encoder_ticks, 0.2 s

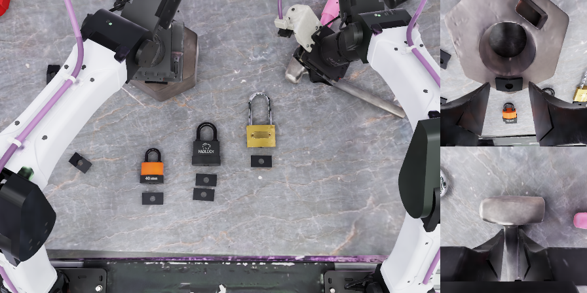R joints 8 126 93 -46 -22 -52, 428 -198 18, 12 40 -91, 89 -44 -8, 22. L joints -27 119 100 -53 -9 -23, 399 114 95, 32 0 -95, -5 -100 -1, 59. Camera 142 -6 851, 15 0 -99, 1 -100 0
2144,3487,3103,1529,1797,1456,22,1739,3404,3183,1442,1950,1785,59

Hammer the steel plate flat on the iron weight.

2145,3460,3134,1480,1799,1454,0,1739,3400,3241,1379,1950,1785,60
